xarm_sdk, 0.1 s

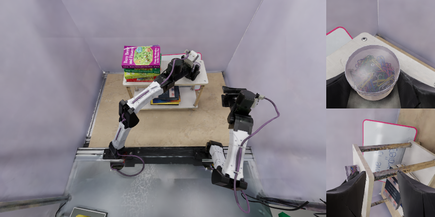R 263 -338 356, 90 -24 -37, -41 -16 -90, 48. L 429 -188 368, 65 -76 -10, -76 -65 0, 66. Camera -176 -3 952, 49 1 -87, 0 -100 -1
right.set_servo_cartesian([263.0, -338.5, 356.5, -112.5, -14.1, -99.4])
right.set_gripper_position(466)
left.set_servo_cartesian([429.0, -188.1, 368.2, 177.3, -84.5, -46.6])
left.set_gripper_position(642)

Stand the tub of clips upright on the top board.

right.set_servo_cartesian([262.9, -338.6, 356.5, -112.5, -14.2, -99.4])
right.set_gripper_position(463)
left.set_servo_cartesian([427.7, -185.1, 367.6, 177.8, -83.8, -46.8])
left.set_gripper_position(534)
